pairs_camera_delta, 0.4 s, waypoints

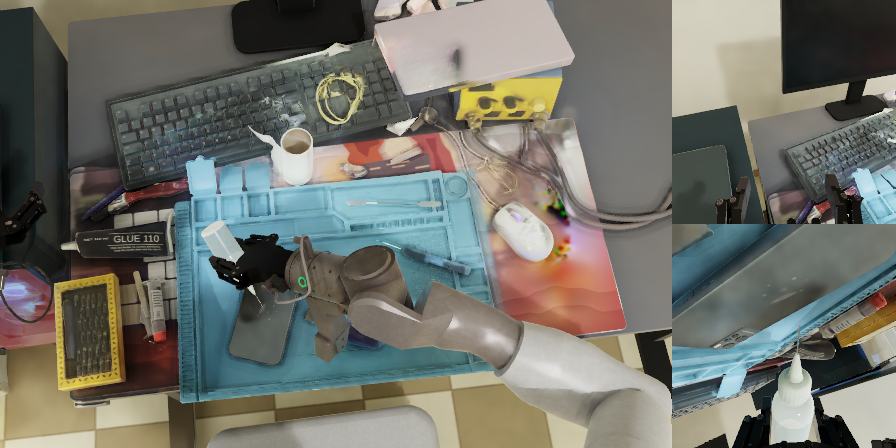R -147 41 1015, -75 -14 65, -60 56 -57, 36. L -396 -44 886, 16 -81 57, 99 15 -7, 70. Camera 1058, 0 -33 -94

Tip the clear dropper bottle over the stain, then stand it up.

R: position x=-7 y=+1 z=-1 rotation rx=+4.0 ry=+1.2 rz=-3.6 grip=-13
